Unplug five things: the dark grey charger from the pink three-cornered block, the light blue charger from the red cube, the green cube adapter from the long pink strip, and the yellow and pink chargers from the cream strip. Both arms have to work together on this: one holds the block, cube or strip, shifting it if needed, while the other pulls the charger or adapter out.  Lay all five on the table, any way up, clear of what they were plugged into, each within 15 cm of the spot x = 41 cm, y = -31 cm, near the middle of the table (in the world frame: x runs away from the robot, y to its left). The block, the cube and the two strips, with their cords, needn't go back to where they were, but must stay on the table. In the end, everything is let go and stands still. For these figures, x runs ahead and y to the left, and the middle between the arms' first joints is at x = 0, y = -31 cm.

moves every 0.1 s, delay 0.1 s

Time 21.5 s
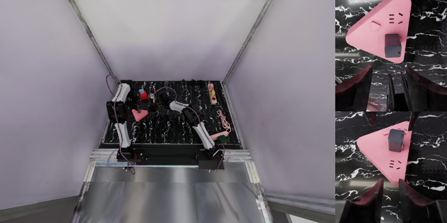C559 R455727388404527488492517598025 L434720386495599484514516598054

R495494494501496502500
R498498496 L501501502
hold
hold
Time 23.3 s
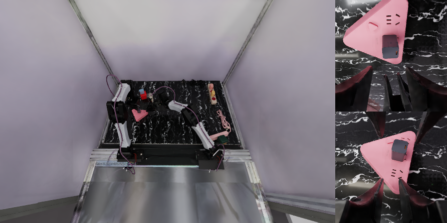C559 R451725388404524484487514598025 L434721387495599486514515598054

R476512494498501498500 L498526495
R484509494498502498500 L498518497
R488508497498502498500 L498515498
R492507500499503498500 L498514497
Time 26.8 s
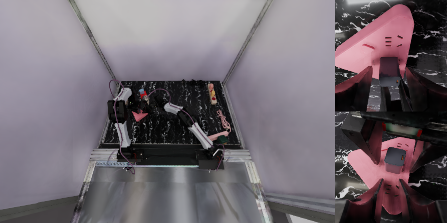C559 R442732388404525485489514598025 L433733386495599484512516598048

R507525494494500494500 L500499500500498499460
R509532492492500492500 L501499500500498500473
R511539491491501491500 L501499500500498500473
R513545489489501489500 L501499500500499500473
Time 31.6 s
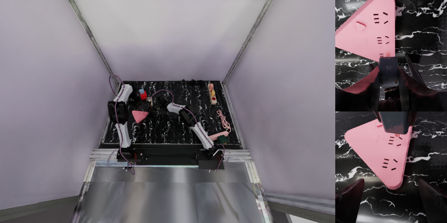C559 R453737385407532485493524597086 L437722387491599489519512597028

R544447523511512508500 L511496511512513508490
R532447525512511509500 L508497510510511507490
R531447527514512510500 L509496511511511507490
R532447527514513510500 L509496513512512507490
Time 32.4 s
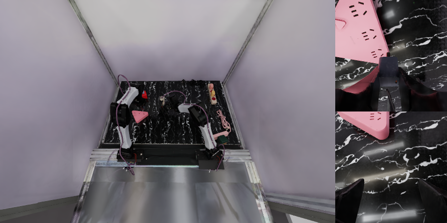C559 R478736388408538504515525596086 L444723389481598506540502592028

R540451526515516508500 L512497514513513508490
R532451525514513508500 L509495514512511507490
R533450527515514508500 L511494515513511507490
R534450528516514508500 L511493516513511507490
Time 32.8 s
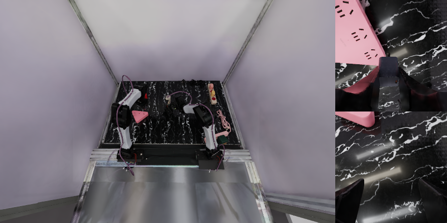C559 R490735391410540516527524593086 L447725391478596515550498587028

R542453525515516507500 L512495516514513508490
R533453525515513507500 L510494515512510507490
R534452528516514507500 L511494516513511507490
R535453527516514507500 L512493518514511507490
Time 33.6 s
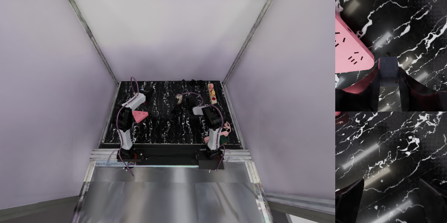C559 R514734396419543539551520584086 L454727393474591534569493572028

R544457525516516504500 L514491520516512507490
R536457523516513505500 L512491518514510506490
R538456525516514504500 L514490519515511506490
R539457524516514504500 L514490520516511506490
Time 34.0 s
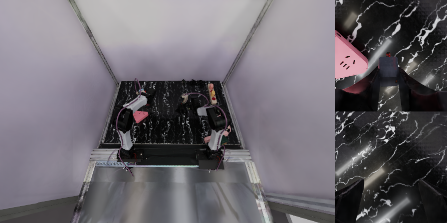C559 R526734398425544550562518577086 L457729395474587543577491564028

R545458524516516503500 L516490520517512507490
R537458522516513503500 L514488519515510506490
R539458524516514503500 L516487521516510505490
R540458524516514502500 L515487521516510505490
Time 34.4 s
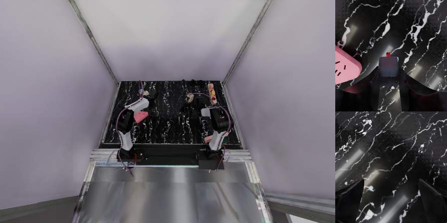C559 R537733400433545559571516568086 L461730396476582552584491554028

R546459523516516502500 L517489520517512506490
R539459521516513502500 L515488519515510505490
R541459522516514502500 L517486520516510505490
R542459523516514501500 L517485522517510504490
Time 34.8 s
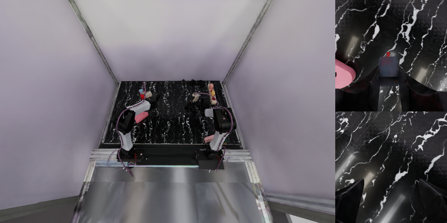C559 R549733402442546567580514559086 L464732398478577560590492543028

R547459523516516500500 L518486522518512505490
R539459521516513500500 L516486519516510504490
R542459521516514500500 L518485520517510504490
R543460521516514500500 L520484521517510504490
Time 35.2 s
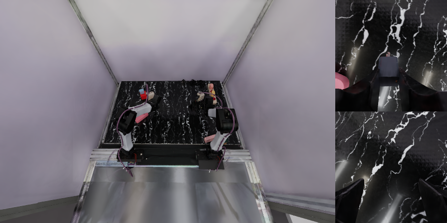C559 R561733405452547574587512548086 L467733400482572567595494532028

R550460521516516499500 L521487521518512504490
R542460520516513499500 L518487519516509503490
R544460520517514498500 L518489519515509503490
R545459521517514498500 L518490520515509503490
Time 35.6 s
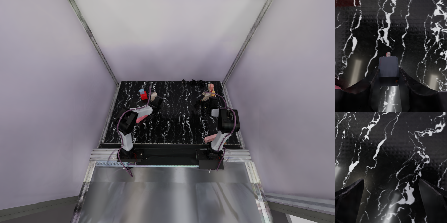C559 R573733407463548580592510537086 L471733402487565575598496521028

R550459523517516498500 L519493519515510503490
R543459521516514498500 L517496516513508503490
R546460523516514497500 L517500515512508503490
R547460524516514497500 L518502515512508503490
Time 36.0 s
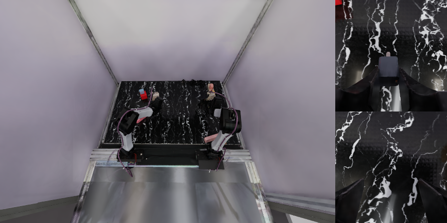C559 R584733407474548584596508525086 L474732404492558581599498511028

R549460526517515496500 L518503514512508503490
R552460528517515496500 L517506513511508503490
R549461528517515496500 L517506513511507502490
R544460527517513496500 L516505512510506500490
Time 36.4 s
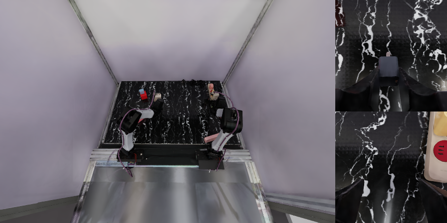C559 R595734408486549586599505514086 L476735406496553585600502504028

R534458526517510496500 L514502511509505499490
R530458525517508496500 L513500510508504498490
R528458525517507496500 L512500509507503497490
R528460524517507496500 L512502508506502497490
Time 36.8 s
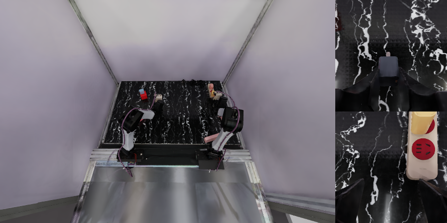C559 R601734410493550587600504506086 L477737407498550587600504500028

R528460523517507496500 L511504506505502497490
R526460522517507496500 L510504506504501498490
R524460522517506497500 L510502505504501498490
R523460523518506497500 L510501505504501498490
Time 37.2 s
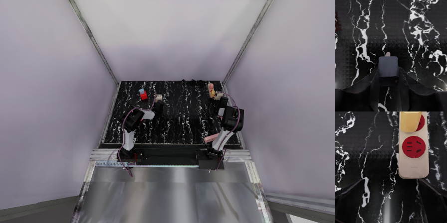C559 R605736410497550587600503502086 L478738407498549587600504500028

R523461523518505496500 L510501505503501498490
R521460523517505496500 L510501505503501498490
R518458522517504496500 L509501505503501498490
R517455522518503496500 L508501504503501498490
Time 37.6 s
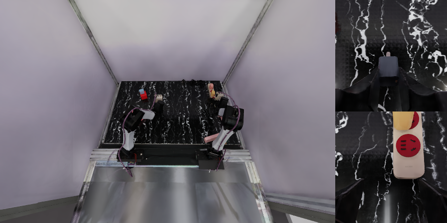C559 R607738410499550587600503499087 L478738408499548588600503500028

R516455522518503496500 L506501503
R516455521517503497500 L504501502
R515456521517503497500 L502501501
R514458519516502497500
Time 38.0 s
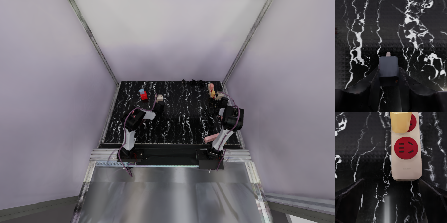C559 R608736412500548588600502498087 L480738409500545589600502499028

R509464516514501497500
R505471511511500497500
R501477508508500498500
R500482506506499498500
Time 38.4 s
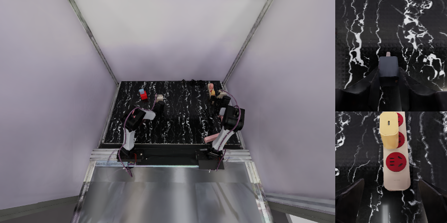C559 R611730415503541591600501496087 L480738409500545589600502499028

R500488503504499499500
R499496501
R498502499
R498504499
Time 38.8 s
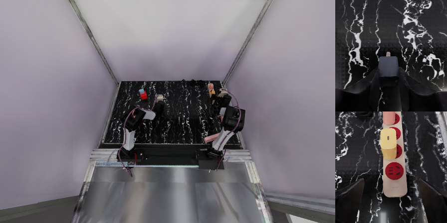C559 R612726416504535594600499496087 L480738409500545589600502499028

R498505498
R498505498
R498505498
R499505498
R499505498
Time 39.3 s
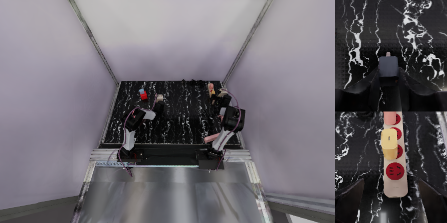C559 R612726417503535594600500497087 L480738409500545589600502499028

R499505498
R500504498
R500504498
R500504498
R500504498
R503508506 L499500499500500500523
R506512513499498500500 L499500499500500500523
R507521522 L499493497500500500522
R507527526 L500484496
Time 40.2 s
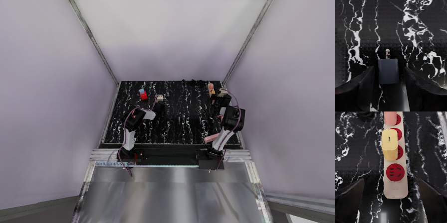C559 R612726418502535594600500498087 L480739408500547588600502498048

R504524521 L500481497
R501517517 L501472497503500498500
R500507516503498498500 L501465497504499498500
R500503517504499498500 L501462497505499497500
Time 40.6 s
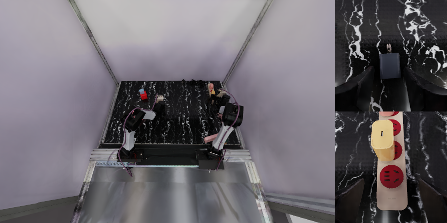C559 R614735422501539592600502498087 L480740406500550587600505498049

R498504516503498498500 L502462498506499497500
R497505513502498498500 L502467499506499497500
R496505512502499498500 L500472499505498497500
R495505512502499498500 L499473500505498497500
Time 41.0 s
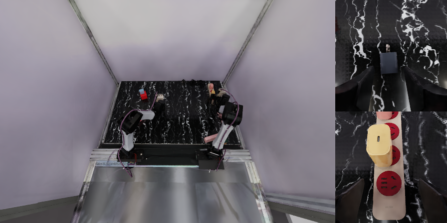C559 R614737425501538592600502498087 L480734405501550587600505496049

R495505512502499498500 L499472500505498497500
R496506512502499498500 L500470501506497497500
R497504511502499498500 L501470501506497496500
R498503509503499498500 L501473503506497496500
